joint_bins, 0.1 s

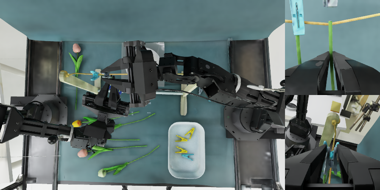R joints -17 5 -25 28 39 -45, 104 85 497, -1 96 -27, 96 8 28, 12. L joints -13 3 28 111 101 -118, 111 97 379, 89 -23 40, -23 -97 -4, 2. Camera 7 -20 975, 10 4 -99, 1 -100 -3

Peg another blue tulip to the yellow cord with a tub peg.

128 128 128 128 128 128 36 128 128 128 128 128 128 0
